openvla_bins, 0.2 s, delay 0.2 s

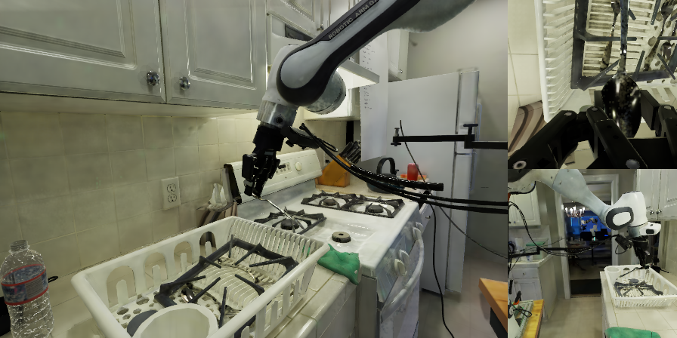R 0 54 623, -28 94 19, -56 0 -83, 40. Camera 385, -3 -99 -15

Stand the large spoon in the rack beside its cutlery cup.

115 127 109 131 121 134 1
